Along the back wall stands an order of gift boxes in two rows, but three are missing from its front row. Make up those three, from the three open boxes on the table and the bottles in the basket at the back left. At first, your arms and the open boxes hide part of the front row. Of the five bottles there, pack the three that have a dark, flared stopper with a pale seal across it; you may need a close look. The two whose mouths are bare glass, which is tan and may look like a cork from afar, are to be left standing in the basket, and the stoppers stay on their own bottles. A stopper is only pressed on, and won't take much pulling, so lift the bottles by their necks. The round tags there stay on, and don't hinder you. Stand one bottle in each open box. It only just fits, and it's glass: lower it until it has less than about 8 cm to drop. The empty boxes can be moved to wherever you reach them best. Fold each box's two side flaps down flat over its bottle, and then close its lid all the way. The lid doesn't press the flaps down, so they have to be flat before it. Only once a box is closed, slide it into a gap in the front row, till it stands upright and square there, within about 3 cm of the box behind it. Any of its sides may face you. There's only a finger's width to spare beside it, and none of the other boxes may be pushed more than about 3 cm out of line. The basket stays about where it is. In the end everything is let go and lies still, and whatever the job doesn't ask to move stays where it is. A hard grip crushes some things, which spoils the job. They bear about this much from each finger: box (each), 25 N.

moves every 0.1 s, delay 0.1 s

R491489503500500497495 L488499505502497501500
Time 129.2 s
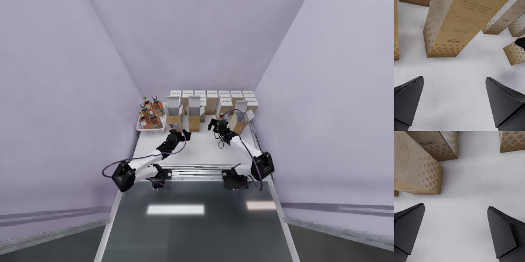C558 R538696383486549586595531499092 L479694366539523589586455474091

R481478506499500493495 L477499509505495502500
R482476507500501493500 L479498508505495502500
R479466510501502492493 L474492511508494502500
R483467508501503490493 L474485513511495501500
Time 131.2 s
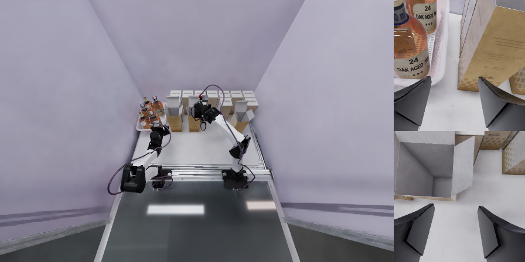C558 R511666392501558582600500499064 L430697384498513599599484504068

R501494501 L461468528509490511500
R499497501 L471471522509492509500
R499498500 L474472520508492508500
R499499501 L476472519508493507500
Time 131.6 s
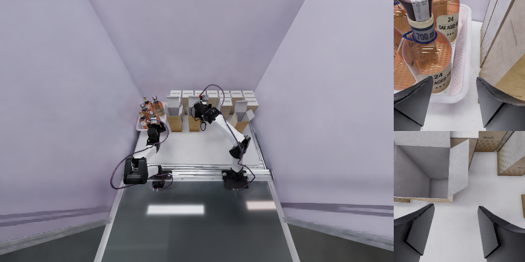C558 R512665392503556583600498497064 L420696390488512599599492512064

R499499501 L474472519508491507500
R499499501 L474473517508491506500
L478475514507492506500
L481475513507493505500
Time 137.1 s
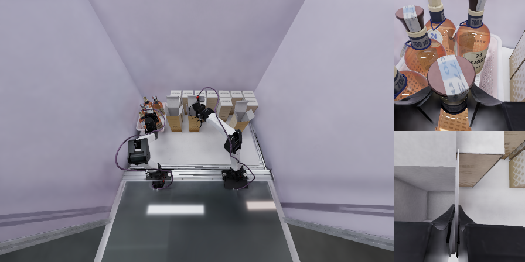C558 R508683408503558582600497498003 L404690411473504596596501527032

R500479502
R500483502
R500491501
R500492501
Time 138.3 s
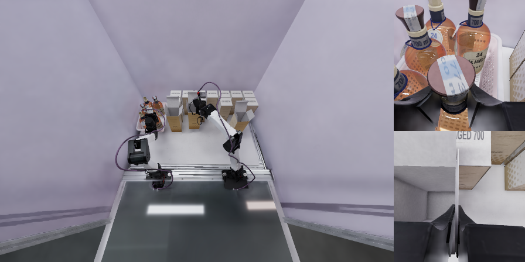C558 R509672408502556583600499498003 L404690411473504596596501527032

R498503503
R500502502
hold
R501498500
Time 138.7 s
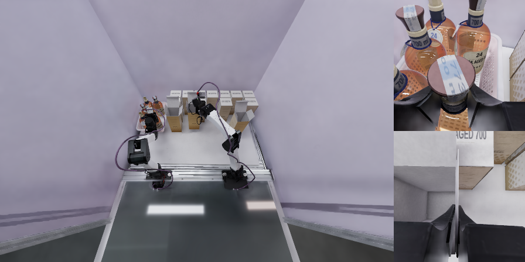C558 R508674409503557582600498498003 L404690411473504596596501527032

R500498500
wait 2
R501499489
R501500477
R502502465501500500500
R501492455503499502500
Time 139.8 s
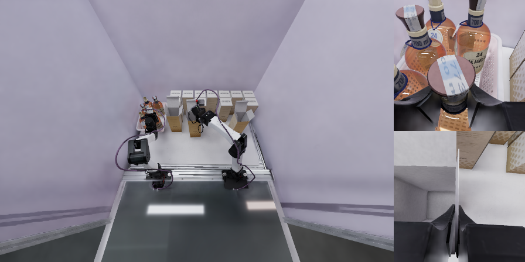C558 R508677391501560580600494503003 L404690411473504596596501527032

R503493472505504504500
R504499480504504503500
R504502486504504503500
R505502491504504503500
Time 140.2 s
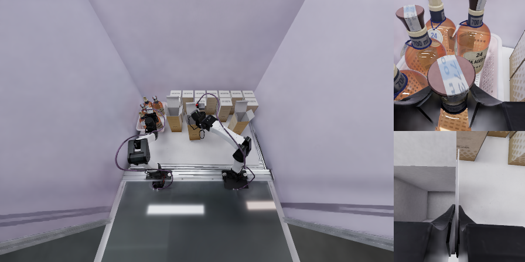C558 R508678383500559580600495504003 L404690411473504596596501527032

R504501495505503504500
R503499497505503504500
R502497498505503504500
R501496498505503504500
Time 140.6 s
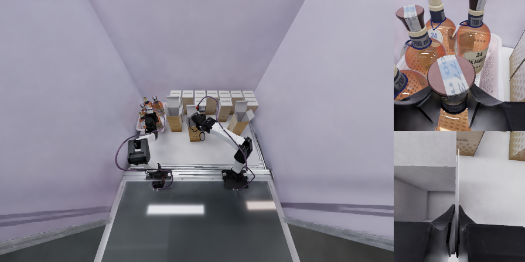C558 R508682381501560580600495503003 L404690411473504596596501527032

R501497498505503504500
R503499497505503503500
R503498497504502503500
R502497497504502503500
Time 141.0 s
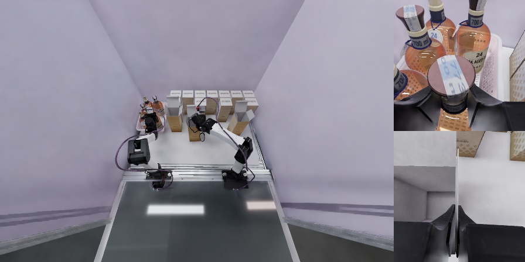C558 R508683382501558581600496502003 L404690411473504596596501527032

R502496497503502502500
R502496497503502502500
R503496496503502502500
R503496496503502502500
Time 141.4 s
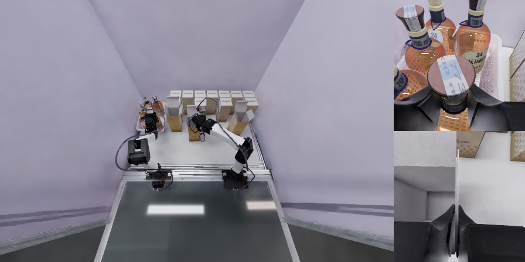C558 R508683382501558582600497502003 L404690411473504596596501527032

R503496496502501502500
R502495498
R501496500
R500497501
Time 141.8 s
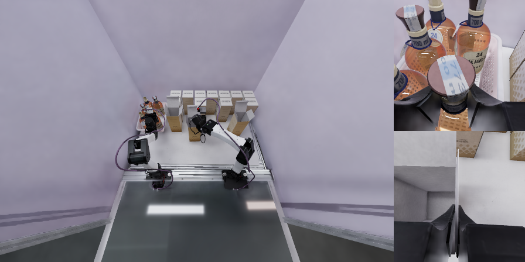C558 R509682381500557582600498501003 L404690411473504596596501527032

hold
hold
hold
hold
R500500500500500500511 L499484502507500501490
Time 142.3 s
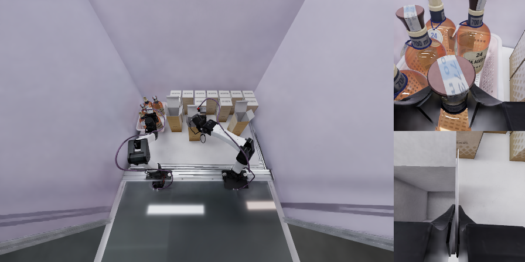C558 R509682381500556583600498501003 L404690411473504596596501527032

R500500500500500500511 L499469503513500502490
R500500500500500500509 L500467503514500502490
R501497499500500499512 L500452503519500502490
R502493499499500499511 L500437503525500503490
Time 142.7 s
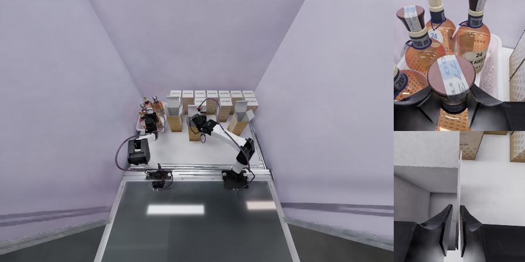C558 R509681381500555583600499500014 L404690411473503596596501527032

R502493499499500499508 L500436503525501503490
R506479498 L500436503525501503490
R511468497 L500437504524501503490
R513468496 L500437504524501503490
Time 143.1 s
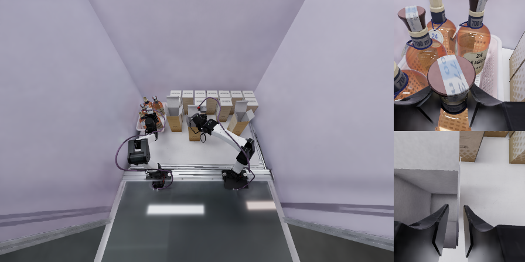C558 R509678381500554584600500500023 L404690411473502596596501527032

R523474495498500497500 L500437504524501503490
R533486492496499495500 L500437504524501503490
R541488488495499494500 L500437504524501503490
R544487484495499495500 L500438504524501503490
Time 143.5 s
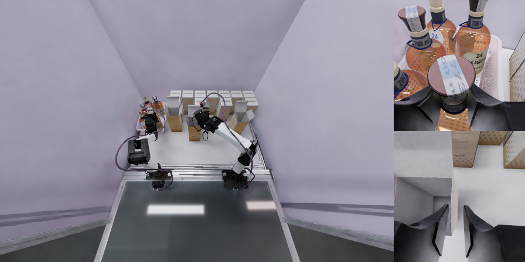C558 R513667380499552585600503499023 L404690411473502596596501527032

R536492477497492495500 L500438504524501503490
R527499473499486494500 L500438504524501503490
R516507475503479494507 L500439504523501503490
R506505483507476497507 L501441504523501503490
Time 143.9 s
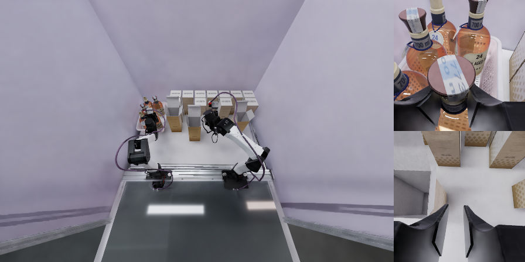C558 R526661372496550587600500505025 L404689411473501596596501527032

R497504491509475499509 L502429500519501503490
R492502496509475500505 L503419497516500502490
R488501501507480500500 L503425495515500502490
R487503501505482500500 L504426490513500502490
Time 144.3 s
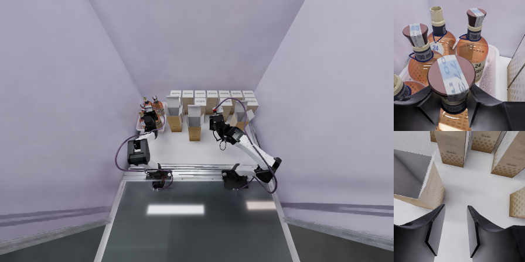C558 R529661367481542589598500521034 L403682413473499596596500527032

R487504500505482501500 L506426488513501502490
R489507498506481501500 L507427488510501501490
R492506495507480502500 L508425487510501501490
R490501497506482502500 L508433488511501501490
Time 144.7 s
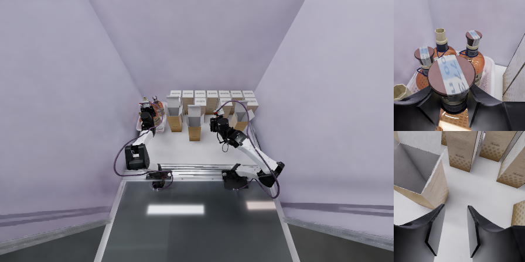C558 R529662366470537588595500533034 L403669412473497596596500527032

R489499497506482502507 L509431485512501501490
R487501497506481502507 L510430483512501501490
R489506495506479502505 L512427482511502501490
R490506496505482501500 L510434483512502501490
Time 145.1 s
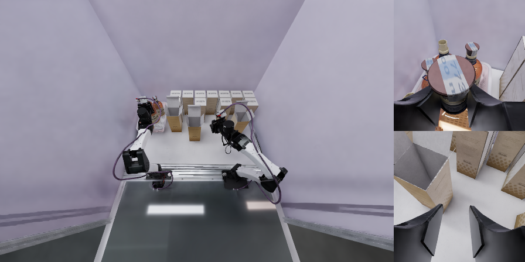C558 R529662364459530586590500543040 L404658409473498596596500527032

R489502494506480503500 L516435476513504502490
R487501492508477504500 L523438470513507502490
R488504492507478504500 L524446470512508501490
R489502489508475505506 L530447467512511501490
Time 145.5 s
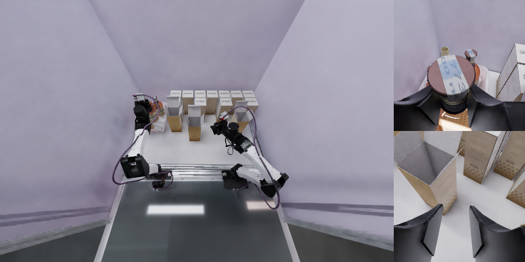C558 R530663362448524582584501554040 L405648404474497596596500526032

R487499487509472506506 L534447466513513501490
R487499489508476505505 L529453474512511501490
R487499486508474506500 L533454472512512501490
R486498483509471507500 L536455472512512500490
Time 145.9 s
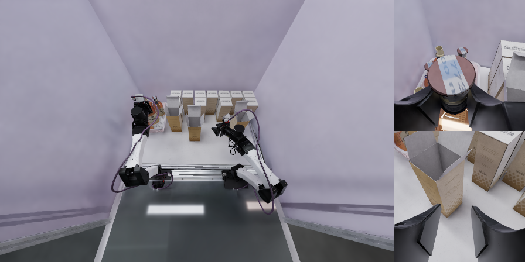C558 R531663360433514573574502567046 L412641394482497598598500518032

R488500486507475505500 L530461478512510500490
R490500485507476505500 L533461475512511499490
R487498483506475506500 L535459474512511499490
R489500485505479505500 L538459471512511498490
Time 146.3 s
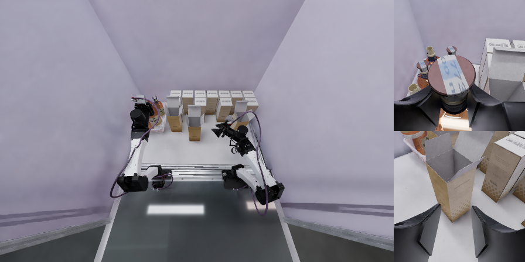C558 R530662358423506563563502578046 L419638388489496599599500511032

R492501490502484503500 L543457468512511497490
R492501492501488501500 L542458468512510496490
R494503495500491500500 L539460470511508495490
R496505498499493500500 L536464473510506493490
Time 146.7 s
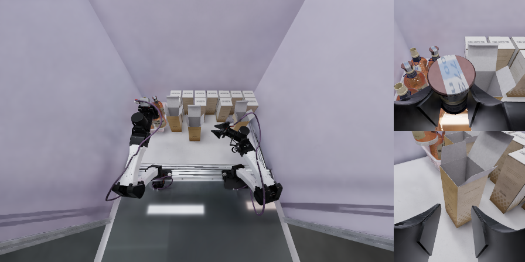C558 R529661355416500554554500584046 L434631377504494600600500496032

R497507499498495499500 L534469476508504492490
R497507499497496499500 L535475479506503492490
R497507499497497499500 L535478480505503491490
R498506500 L535480482503502491490
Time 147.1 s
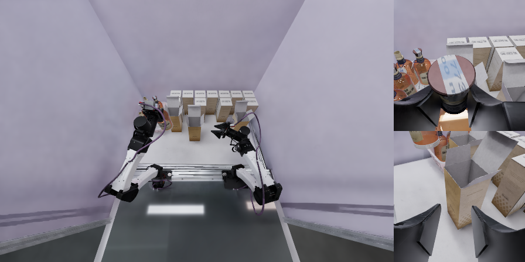C558 R528660354414499551551499586046 L445628370512494599599498488032

R500504500 L534482483503501491490
R501502500 L534484485502499492490
L535488488500498492490
L538493491499498494490
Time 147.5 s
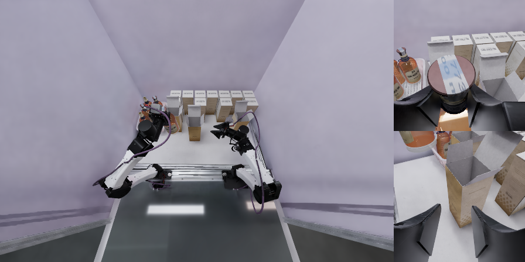C558 R528662355413501549549501587046 L458624360519494598598496481032

L541498494497497496490
L545503496497497498490
L548504496497498499490
L549503496497498499490
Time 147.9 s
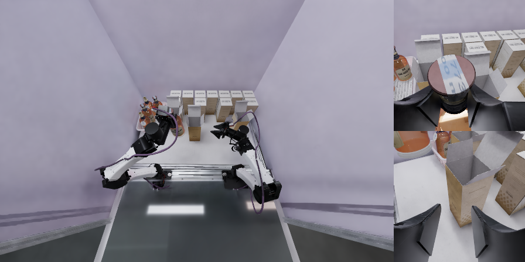C558 R528662354413502549549502587046 L470623355520497598598496480032

L548500496498497499490
L536499499499497498490
L534499500500497498490
L531502501500497499490
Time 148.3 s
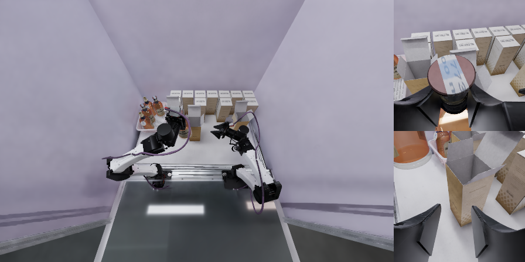C558 R528663354413502549549502587046 L480622352521498598598496479032

L532504501499496500490
L531505501
L532507500
L529508500
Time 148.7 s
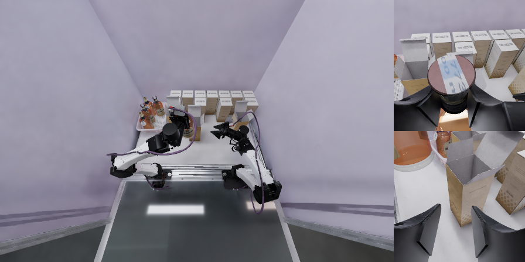C558 R528662354413502549549502587046 L485619352517497599598495483032

L526509500
L526509500
L526510500
L527510500499501503490
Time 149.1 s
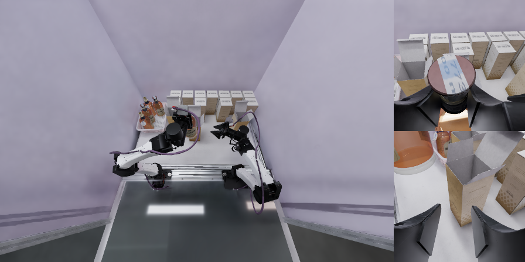C558 R528662354413502549549502587046 L488618352515497599599494484032

L527511499499501503490
L524512499499502503490
L521513499499502503490
L519514500499502503490
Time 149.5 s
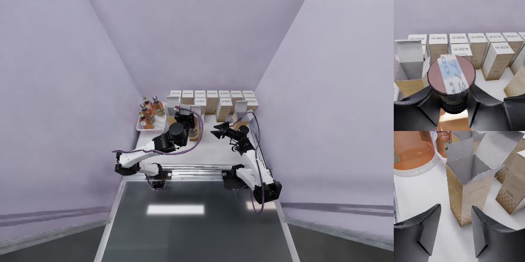C558 R528662354413502549549502587046 L490618352515497599599494485032

L518514500499502503490
L518514500499502503490
L519514500499503504490
L518514500499503504490
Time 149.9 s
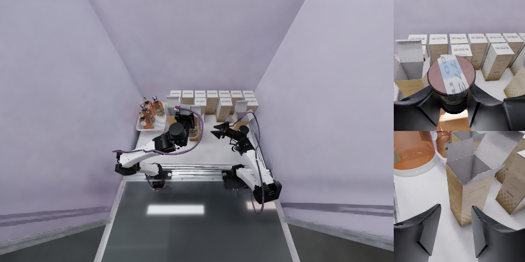C558 R528662354413502549549502587046 L491618352514497599599494486032

L515513500499502503490
L509509500
L504505500
L501503500
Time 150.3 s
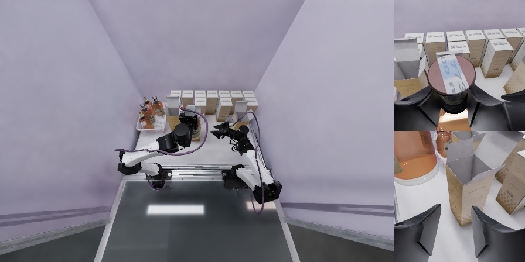C558 R528662354413502549549502587046 L495620352516498599599496484032

L500503500
L500502500
hold
L498498500
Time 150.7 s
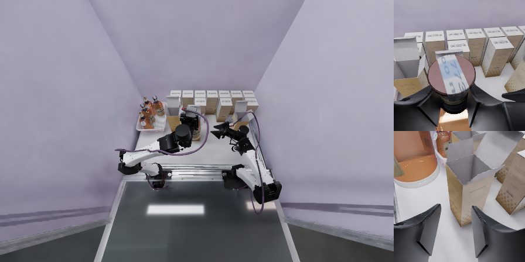C558 R528662354413502549549502587046 L495622352516498599599498484032

L498497500
L497497500
L497497500
L497497500
L498497500
L498495511501499495490
L498493522503498493490
L497494533504495491490
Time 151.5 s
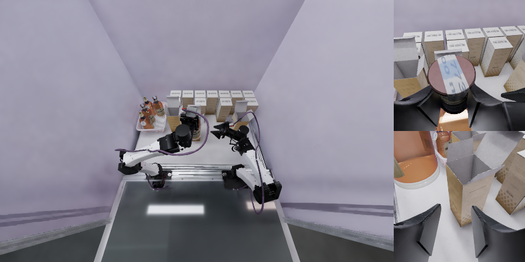C558 R528662354413502549549502587046 L496621353517498599598496483032

L496496541504493492490
L499500543504492493490
L505503544503493495490
L509503543504495494490
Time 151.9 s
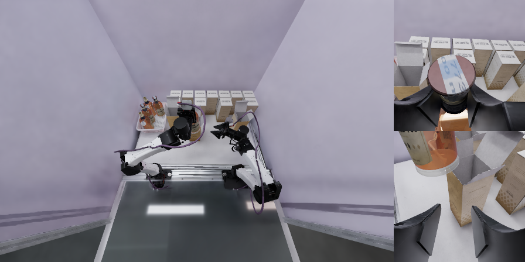C558 R528662354413502549549502587046 L491621366505494600599490495032

L508501543505496494490
L505497541506496492490
L501493538506495490490
L500496527506497491490
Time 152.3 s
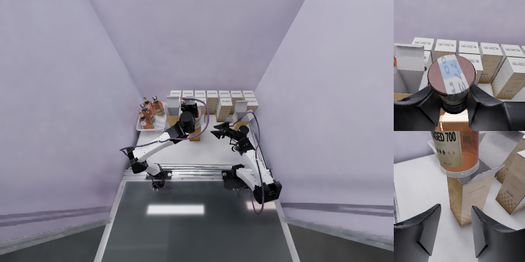C558 R528662354413502549549502587046 L492626377499494600600491501032

L502498517505499493490
L501496506505501493490
L501495500504502494490
L498494497504502494490
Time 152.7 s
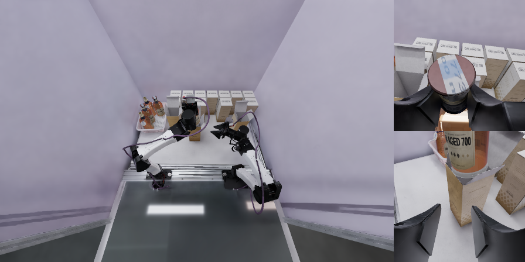C558 R528662354413502549549502587046 L491629382495494600599490504032

L495489494504501494490
L493487493505501492490
L492483491506501491490
L492487492505501492490
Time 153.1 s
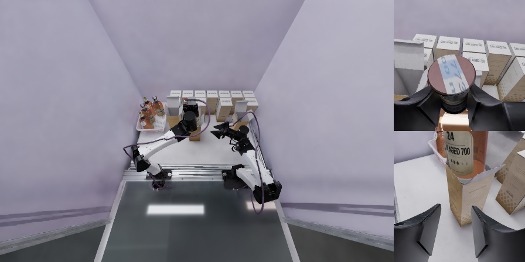C558 R528662354413502549549502587046 L492634382495495600600492504032

L492491493503501494490
L496493498501501496490
L500494502500501498490
L504496505499501499490
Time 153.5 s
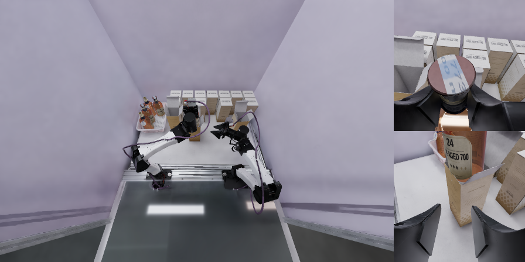C558 R528662354413502549549502587046 L492636382495496600600493504032

L507499507498501501490
L508500508497501502490
L509499510
L507496509498500500490
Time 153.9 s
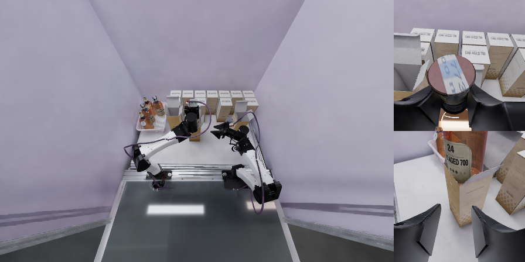C558 R528662354413502549549502587046 L494640383497500600600496503032

L504492509
L502488509500498499490
L500487509501497498490
L499486508501497499490
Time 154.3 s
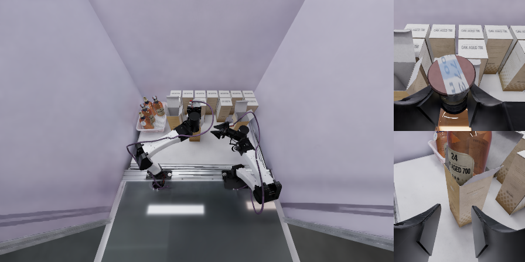C558 R528662354413502549549502587046 L497643385500503600600499500032

L497486506502496498490
L496485505502496498490
L495484504502496497490
L494482503502497497490
